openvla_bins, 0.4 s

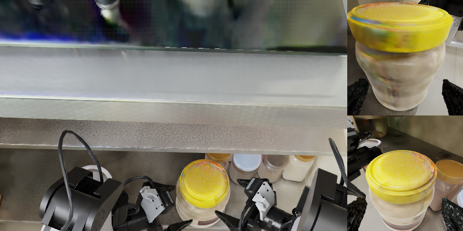R 132 191 988, -78 -33 53, 59 -68 44, 93. L 13 218 1039, 87 -20 44, 42 76 -49, 94. Camera 1099, 0 -52 -85

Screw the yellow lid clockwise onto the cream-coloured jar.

115 126 128 129 128 129 239 135 128 127 130 129 127 255
